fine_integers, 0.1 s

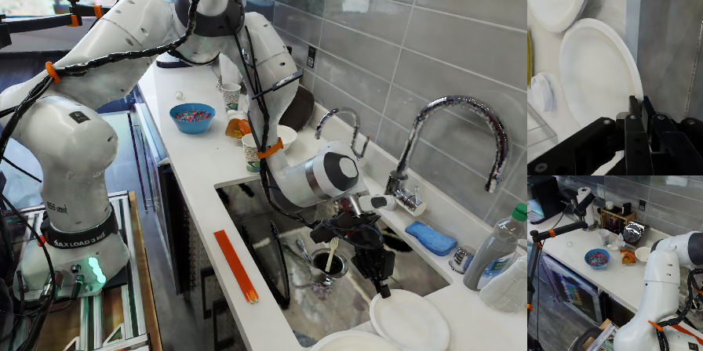R 565 -290 186, 3 -77 -64, -3 64 -77, 7. Camera 116 -611 798, 34 75 -57, 93 -37 6
56545,-28993,18602,-673,28336,-13241,678

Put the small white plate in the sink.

56437,-28564,19678,-669,28351,-13220,26
